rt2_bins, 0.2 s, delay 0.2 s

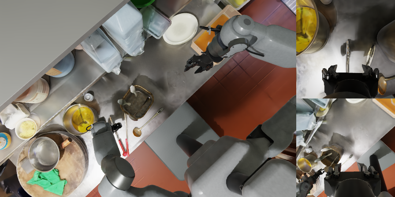R 419 -205 451, 4 35 -93, -72 -64 -27, 54. L 488 297 66, 0 -1 -100, -34 -94 0, 84. Camera 410 66 1319, 5 -5 -100, -67 -74 0

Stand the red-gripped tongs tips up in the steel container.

0 128 128 128 128 128 128 99 129 130 121 128 127 126 142
